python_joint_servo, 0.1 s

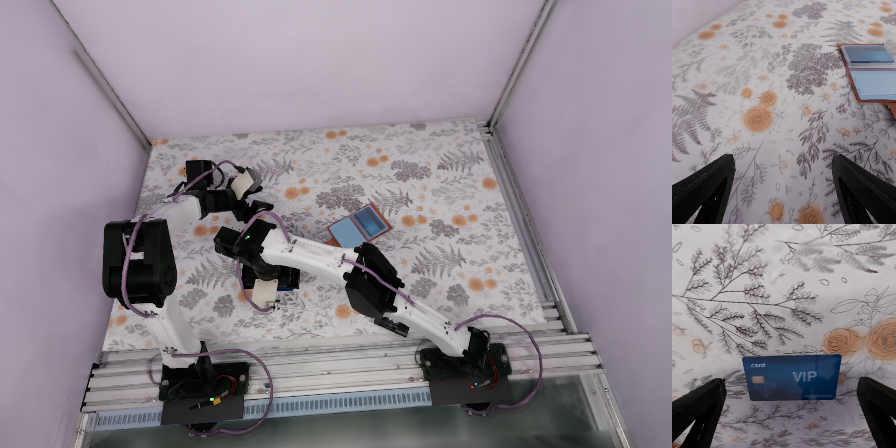R joints 65 147 139 -82 0 -112, 214 140 44, 0 1 -100, 7 100 1, 92. L joints -2 112 70 -12 48 45, 446 166 94, 37 -75 -54, -89 -46 2, 70. Camera -119 -12 912, 50 -1 -87, -7 -100 -2
right.servo_j([1.130, 2.570, 2.432, -1.426, -0.003, -1.952])
right.gripper.move(0.092)
left.servo_j([-0.037, 1.947, 1.219, -0.215, 0.829, 0.777])
left.gripper.move(0.070)

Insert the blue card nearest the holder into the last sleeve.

right.servo_j([1.135, 2.602, 2.432, -1.412, 0.001, -1.960])
right.gripper.move(0.093)
left.servo_j([-0.037, 1.947, 1.219, -0.215, 0.831, 0.777])
